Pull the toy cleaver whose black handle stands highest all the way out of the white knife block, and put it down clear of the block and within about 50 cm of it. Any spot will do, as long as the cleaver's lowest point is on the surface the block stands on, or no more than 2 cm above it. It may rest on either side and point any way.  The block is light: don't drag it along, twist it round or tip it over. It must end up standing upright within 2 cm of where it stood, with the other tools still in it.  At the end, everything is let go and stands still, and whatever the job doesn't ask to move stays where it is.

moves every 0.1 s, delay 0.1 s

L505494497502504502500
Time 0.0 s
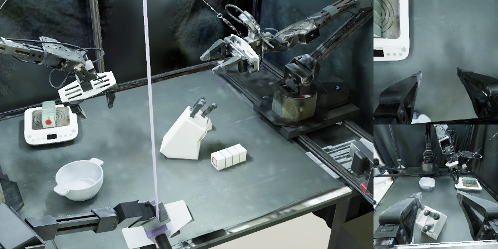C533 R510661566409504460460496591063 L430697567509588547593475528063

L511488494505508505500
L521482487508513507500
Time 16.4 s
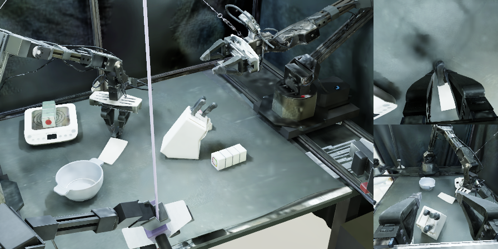C533 R510661566408504460460496591063 L442723581503600499595497470018

L500500500500500500515
hold
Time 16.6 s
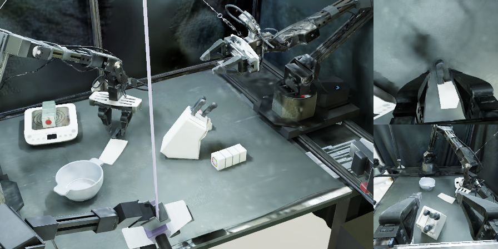C533 R510661566408504460460496591063 L442723581503600499595497470033

hold
hold
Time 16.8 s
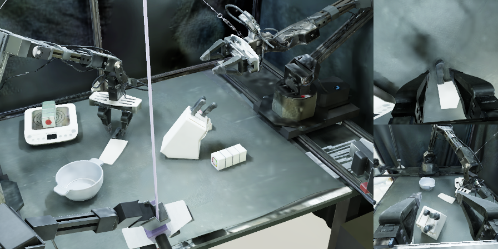C533 R510661566408504460460496591063 L442723581503600499595497470033

hold
L500489501
L500480500
L502460501
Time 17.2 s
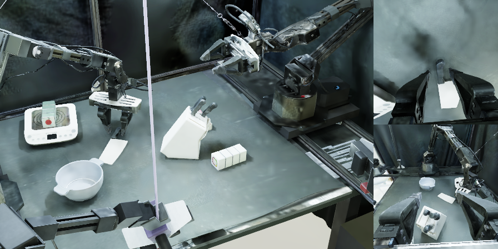C533 R510661566408504460460496591063 L441723580502600497595498470033

L504441504
L505439505503500498500
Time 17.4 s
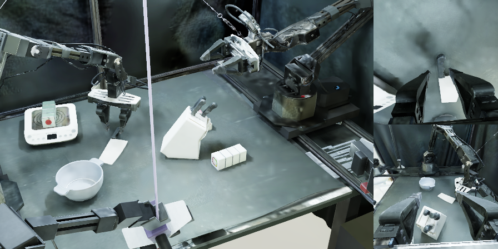C533 R510661566408504460460496591063 L441716580501600497595498470033

L505445504502500498500
L505463504502500498500
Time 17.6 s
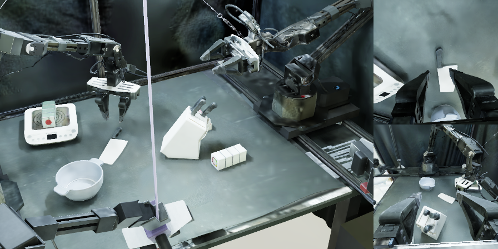C533 R510661566408504460460496591063 L441708580501600497595498470033

L504477504503500498500
L504485503503500498500
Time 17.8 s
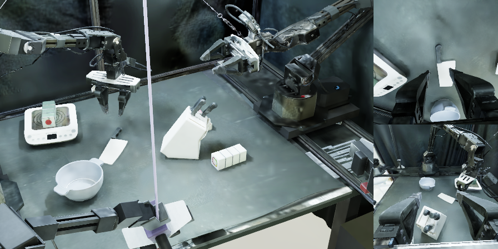C533 R510661566408504460460496591063 L441706580501600496595498470033

L504487504503500498500
L504487504503500498500
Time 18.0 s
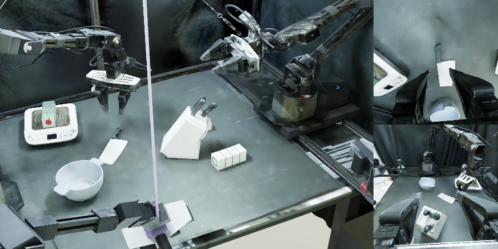C533 R510661566408504460460496591063 L441706580501600496595498470033

L504487504503500498500
L503490503
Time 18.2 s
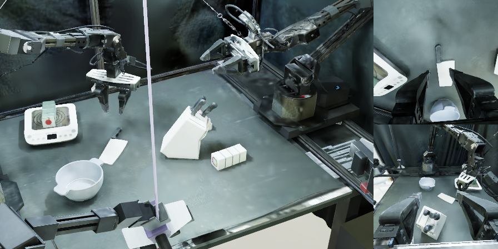C533 R510661566408504460460496591063 L441704581502600498595497470033

L502494501
L501497501
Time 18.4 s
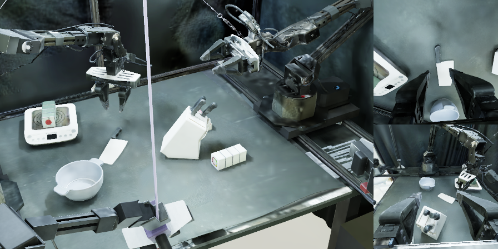C533 R510661566408504460460496591063 L442703581502600499595497470033

hold
hold
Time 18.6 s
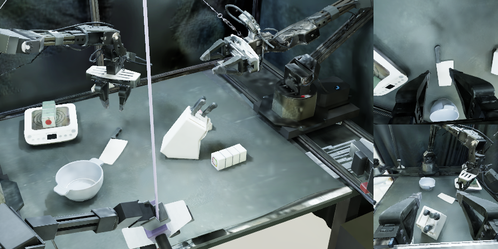C533 R510661566408504460460496591063 L442702581503600499595497470033

hold
hold
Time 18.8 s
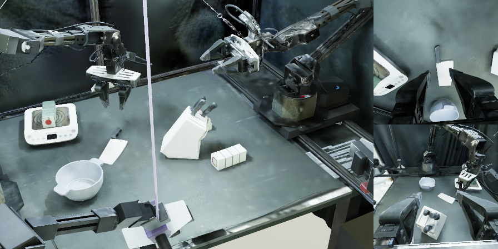C533 R510661566408504460460496591063 L442702581503600499595497470033

hold
hold
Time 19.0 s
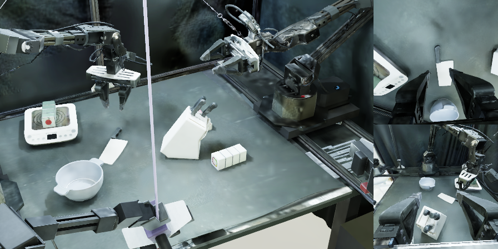C533 R510661566408504460460496591063 L442702581503600499595497470033

hold
hold
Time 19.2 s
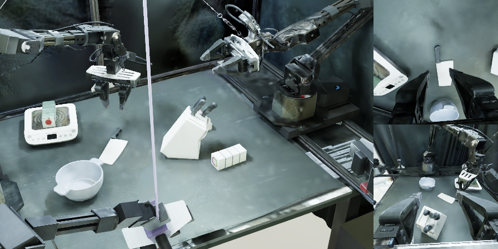C533 R510661566408504460460496591063 L442702581503600499595497470033

hold
hold
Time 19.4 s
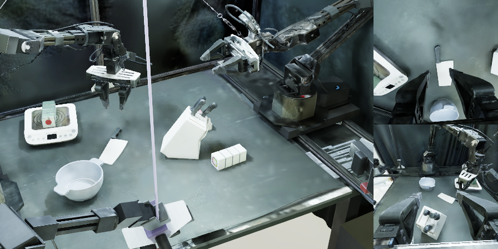C533 R510661566408504460460496591063 L442702581503600499595497470033

hold
hold
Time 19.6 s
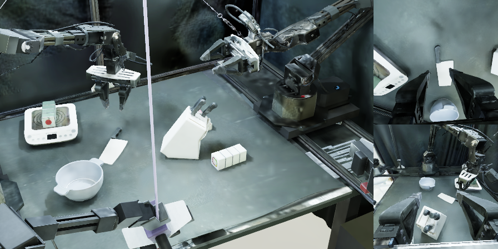C533 R510661566408504460460496591063 L442702581503600499595497470033

hold
hold
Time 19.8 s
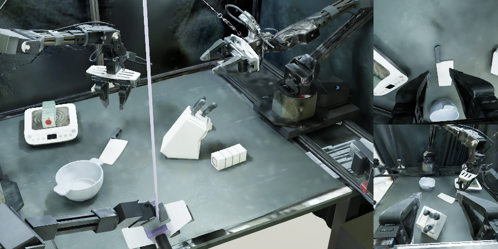C533 R510661566408504460460496591063 L442702581503600499595497470033

done
